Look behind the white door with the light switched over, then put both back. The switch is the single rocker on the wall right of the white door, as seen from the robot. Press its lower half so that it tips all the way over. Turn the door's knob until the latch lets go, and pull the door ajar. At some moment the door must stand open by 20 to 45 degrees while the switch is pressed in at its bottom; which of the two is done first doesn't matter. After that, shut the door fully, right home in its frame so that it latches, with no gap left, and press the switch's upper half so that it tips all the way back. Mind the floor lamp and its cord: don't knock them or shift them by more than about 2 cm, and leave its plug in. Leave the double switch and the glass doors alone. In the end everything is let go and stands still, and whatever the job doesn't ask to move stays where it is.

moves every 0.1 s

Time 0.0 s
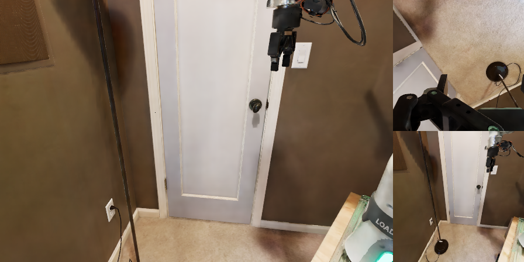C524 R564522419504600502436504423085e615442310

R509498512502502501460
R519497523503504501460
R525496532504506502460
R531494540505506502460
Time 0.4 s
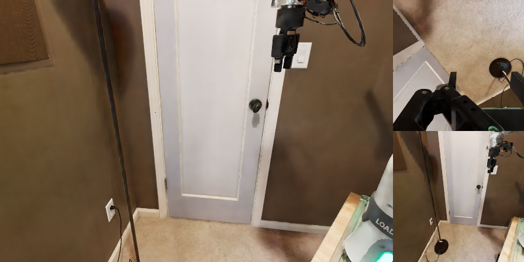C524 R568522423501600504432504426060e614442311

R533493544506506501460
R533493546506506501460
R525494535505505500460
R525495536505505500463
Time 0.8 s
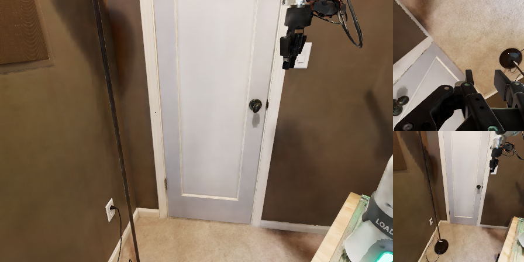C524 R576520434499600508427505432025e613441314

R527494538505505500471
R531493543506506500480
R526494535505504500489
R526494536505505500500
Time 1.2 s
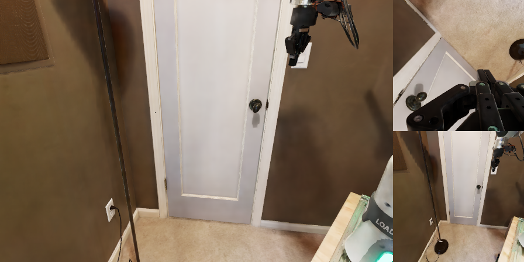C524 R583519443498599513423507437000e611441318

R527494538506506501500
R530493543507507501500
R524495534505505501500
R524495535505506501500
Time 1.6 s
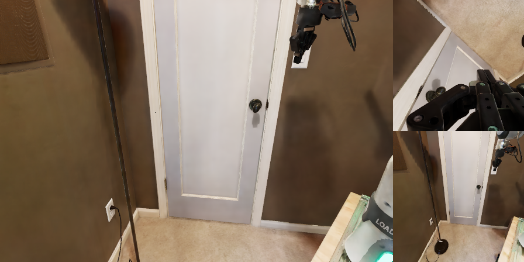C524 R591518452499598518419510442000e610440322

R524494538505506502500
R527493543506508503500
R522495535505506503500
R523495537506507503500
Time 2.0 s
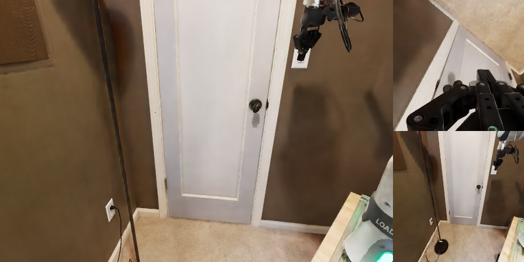C524 R598517461498597523414511449000e608440327

R523494539507507503500
R527493543507509503500
R522495535506506502500
R523495537506507502500
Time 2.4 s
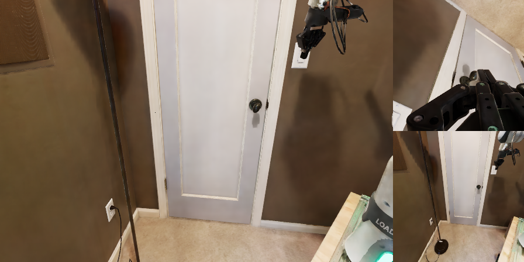C524 R604515471498596530410511457000e606440332

R524494540507508503500
R527493544508510504500
R523494536507508503500
R524495537507509502500
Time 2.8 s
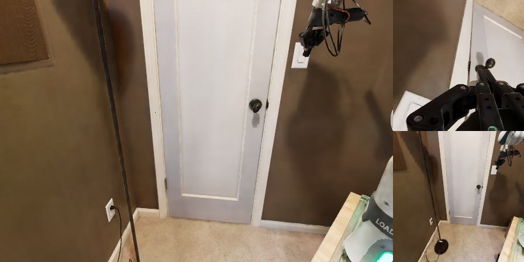C524 R611514480497593536406510467000e603440338

R524494540509510503500
R526494544510512504500
R529494547511515504500
R528494546511516504500
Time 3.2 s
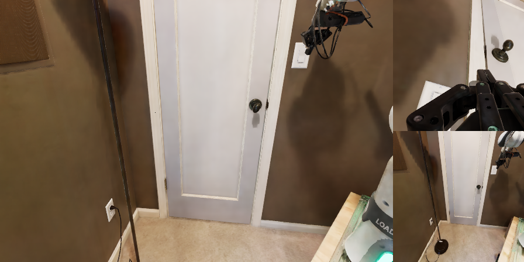C524 R618513491498589545403509479000e601441345

R524495541510515504500
R519495537510514504500
R516495532510514504500
R514495528509513503500
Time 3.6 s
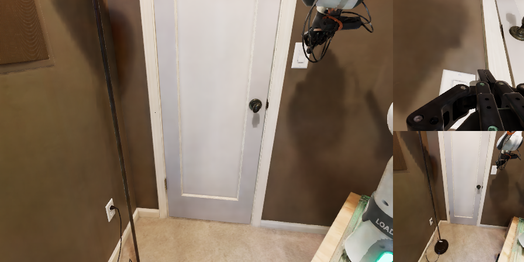C524 R623512500501585553400506493000e598443351

R512496524508511503500
R509496518505508502500
R508496516505508502500
R507495515506508503500
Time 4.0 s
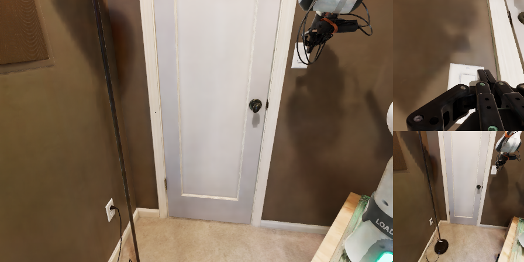C524 R625512504504582557400504501000e597444354

R507496515507509503500
R507497515507509503500
R506498514507510503500
R505498511506508503500
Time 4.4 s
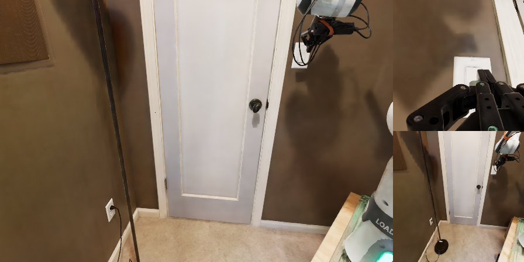C524 R626511508507578562400502509000e596445355

R504498508504505502500
R502498505503503501500
R502498503
R502498503
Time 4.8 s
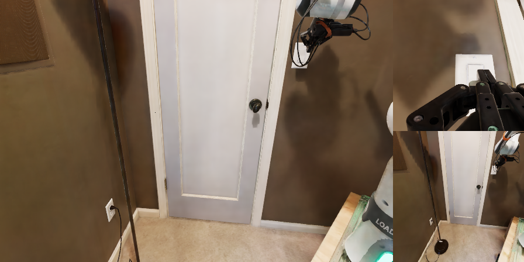C524 R627511509508577563401501512000e596445356

R501498502
hold
hold
hold
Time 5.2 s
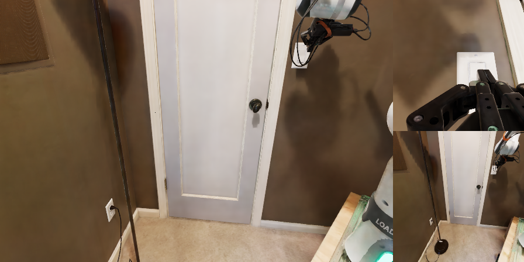C524 R627511509508577564401500513000e595445356

hold
hold
hold
hold
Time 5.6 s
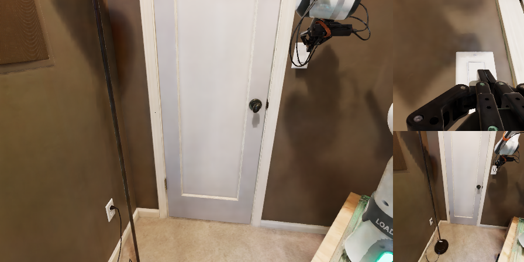C524 R627511510508576564401500513000e595445357

hold
R500512506
R500524512
R501534520
R501536524
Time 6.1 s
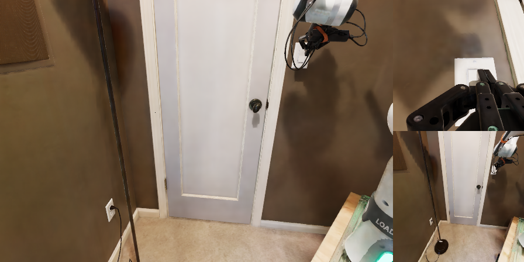C524 R626517512508577564401498514000e594447360

R502530524
R504520526
R505511526
R505504522
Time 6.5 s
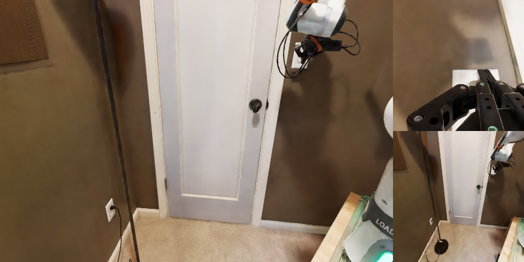C524 R626524516509577563401499515000e591451367

R504500519
R503499516
R502498514
R502499513499497500500
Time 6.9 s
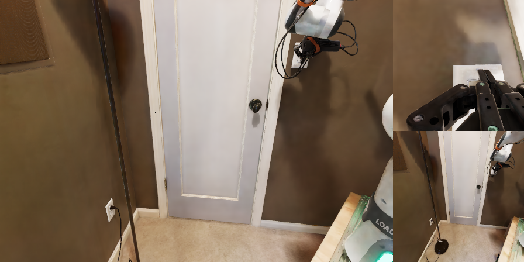C524 R627524521510576564401500515000e591453370

R502499511498497500500
R502500510498497501500
R501501509498497501500
R500501508498497501500
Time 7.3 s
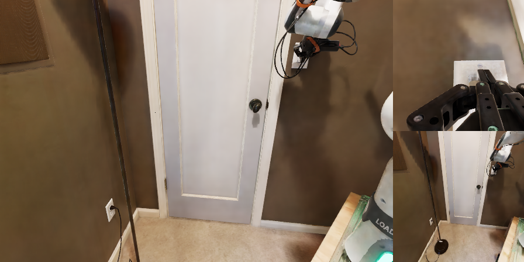C524 R628524523510575565401500515000e591454372

R500501508497497501500
R500501509497497501500
R500501510497497501500
R500501512498497501500
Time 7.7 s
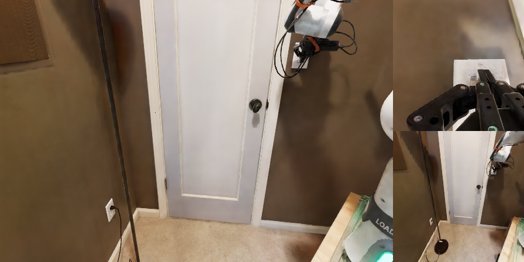C524 R628524523510576564401500515000e591455373

R500501511498497501500
R500501511
R500501511
R500501511
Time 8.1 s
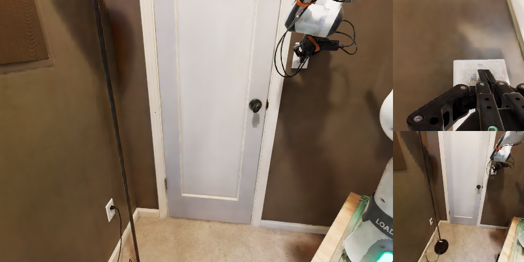C524 R628524523509577564401499515000e591455373

R500501511
R500501511
R500501511
R500501511
R496503497
R491505483
R489506475499498501500
R480512467498497504540
R472514461497497507540
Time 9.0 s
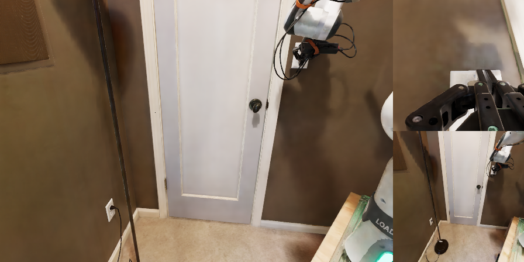C524 R626528520508577563401498515008e591453371

R467516458496497509540
R471511465497497508540
R468514471498497509540
R465518475498497509536
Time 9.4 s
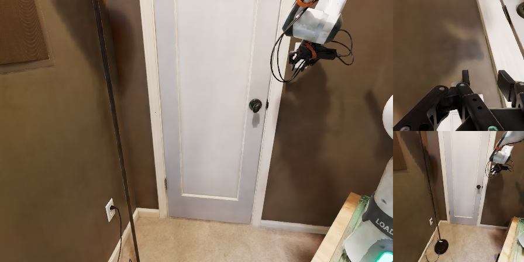C524 R618533512502580561401491514041e591450366

R461523478498497509527
R469518482498497507519
R470520487498497506511
R469521491498497507500
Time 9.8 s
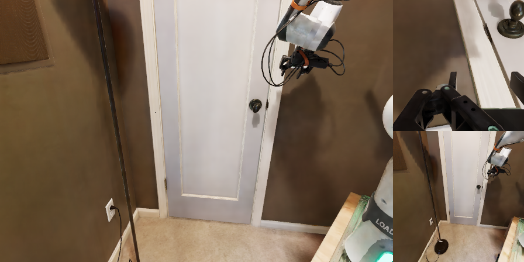C524 R608541508495581558402484514065e590450365

R466526493498497507500
R474521496499497505500
R476525501499497505500
R476528505499497505500
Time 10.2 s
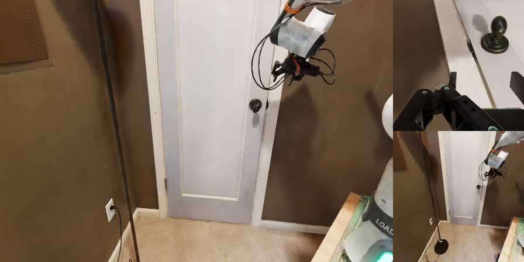C524 R599549506489582557404477514065e589451367

R474533508499497506500
R479525509499497504500
R479526514499497504500
R478527518499497505500
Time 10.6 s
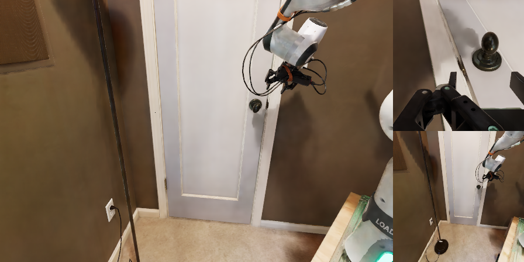C524 R592558507485582555405473514065e587454372

R475531521500498506500
R481526519500498505500
R482528522500498504500
R482530525500497504500
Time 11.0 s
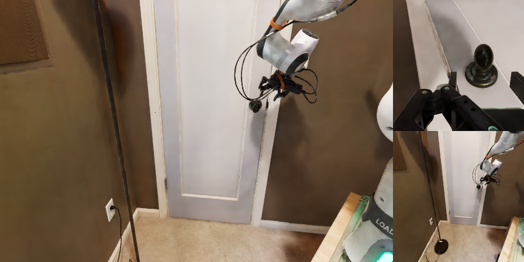C524 R586568510481583553406469514065e585460378

R481531527501497504500
R484526525501498504500
R487524525501498503500
R489520524501498502500
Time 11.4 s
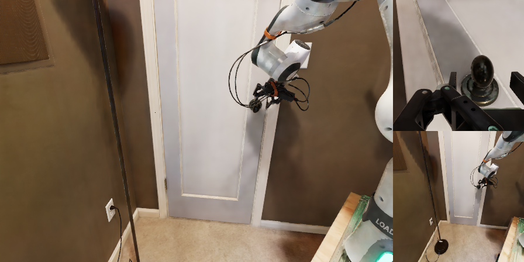C524 R581577514479583552407467514065e584466384

R490516522502498501500
R491513520502498502500
R492510518502498502500
R494508516502498502500
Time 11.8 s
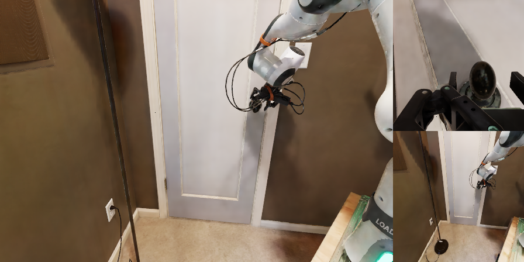C524 R579582517479583552407467514065e583471388

R496506515
R496505514
R496505514
R496503512
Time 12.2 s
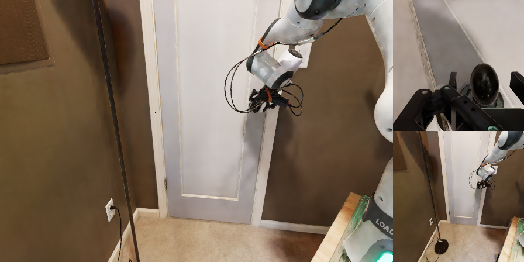C524 R579584519478583552407467514065e583473390

R497501511
R497500509
R497499509
R497498508
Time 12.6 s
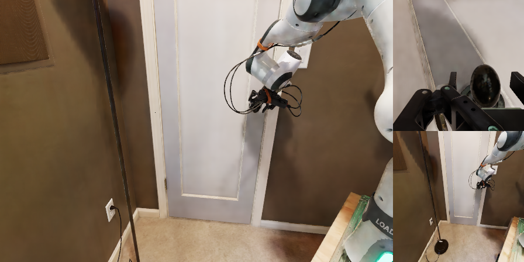C524 R578585520479583552406467513065e583474391

R498498508501499502460
R498498507501499502460
R498498507501499502460
R498498507501499502460
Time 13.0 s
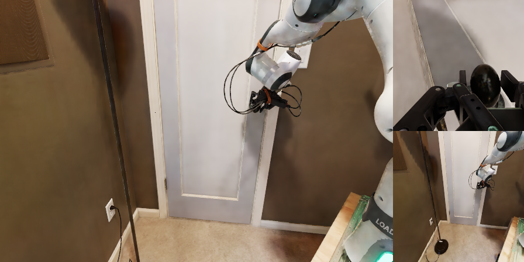C524 R578585521478582552407467513040e583475391

R498498506501499502460
R499498506501499501464
R499498506501499501464
R499498506501499501464
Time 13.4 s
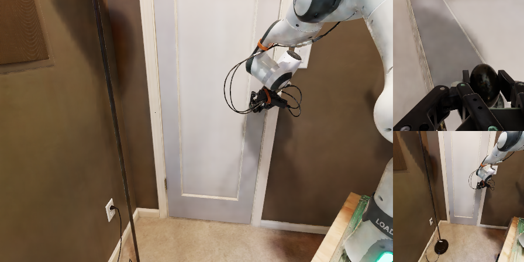C524 R578585521478582552407466513036e583475391

R499498506
R499498506
R499498506
R499498506
R499499503500499493490
R500500500499499484490
R501501500498499476490
R501500500498499471490
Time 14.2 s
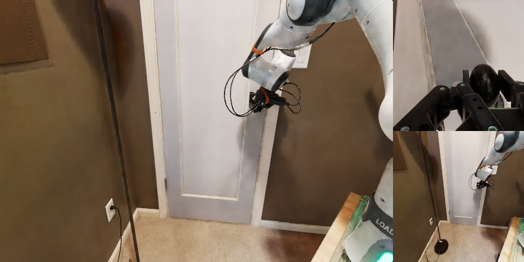C524 R578586521485585551404475513036e579475390

R501500500498499470490
R501500500497499470490
R501500500497499470490
R501500500496499470490
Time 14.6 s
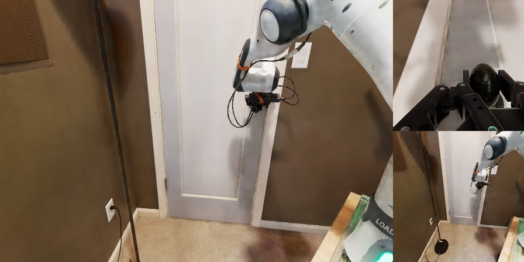C524 R579586521513586549401507513036e560482386

R501500499495499470490
R501499499495500470490
R501499499495500470490
R500499499495500470490
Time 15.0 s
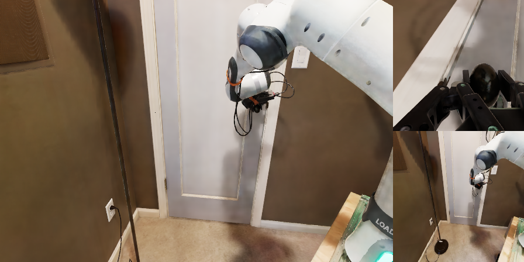C524 R580585520536581547407534512036e547492383

R500499499494500469490
R500499499494500469490
R500499500495501469490
R500498500495501469490
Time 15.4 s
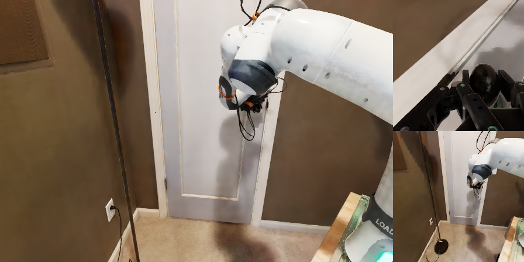C524 R581585520557570544420559510036e540504380

R500498500496501469490
R500498500496501469490
R500498500496500468490
R499498500496500468490
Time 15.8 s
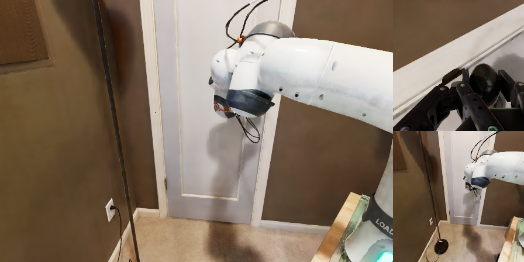C524 R582584520575552541440580507036e536516379

R499498500496500468490
R499498500497500469490e508538507
R498499498498501477490e507522507
R497500496499502486490
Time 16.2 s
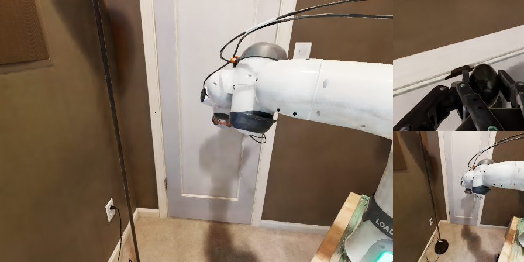C524 R582583520586531541465594504036e537526379

R495501488500504497490
R492501479500506503490
R488502465501509510490
R484503451503512516490e482453479
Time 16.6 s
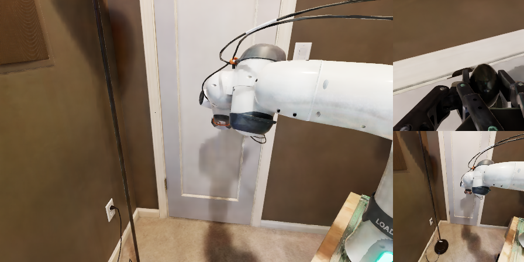C524 R582583517587530539465594506036e536526379

R484503451503512516490e482452479
R480503444502513518490
R478503441502513518490
R477502442503512517490
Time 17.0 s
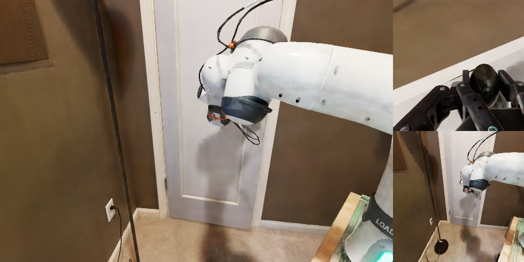C524 R579584506586540532455588512036e532516373

R474502440503512518490
R472502439504513518490
R471502440504513518490
R468502440505513518490
